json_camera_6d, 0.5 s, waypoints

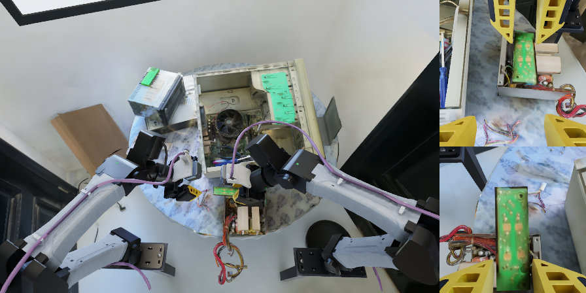R 48 130 719, -59 41 70, 4 -85 53, 26. L -64 107 709, 81 29 51, 4 84 -54, 48. Camera 861, -1 -52 -85
{"right": {"position": [0.048, 0.130, 0.719], "rotation": [-0.809, -0.338, -0.481, 0.037, -0.846, 0.532], "gripper": 0.026}, "left": {"position": [-0.064, 0.107, 0.709], "rotation": [0.583, -0.457, -0.671, 0.041, 0.842, -0.538], "gripper": 0.048}}

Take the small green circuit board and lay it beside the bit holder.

{"right": {"position": [0.048, 0.130, 0.718], "rotation": [-0.807, -0.338, -0.484, 0.037, -0.847, 0.530], "gripper": 0.021}, "left": {"position": [-0.012, 0.125, 0.714], "rotation": [0.535, -0.439, -0.722, -0.010, 0.851, -0.525], "gripper": 0.047}}
